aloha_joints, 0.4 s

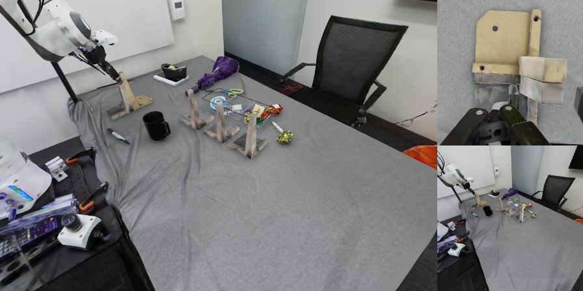R joints 0 12 37 -139 -53 161 -105, 425 342 175, 33 7 -94, 11 -99 -4, 55. Camera 263 -713 611, 40 62 -68, 81 -59 -6
[-0.002, 0.212, 0.638, -2.434, -0.917, 2.814, -1.828, 0.63]

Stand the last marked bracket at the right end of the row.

[0.002, 0.222, 0.636, -2.426, -0.914, 2.813, -1.838, 0.64]
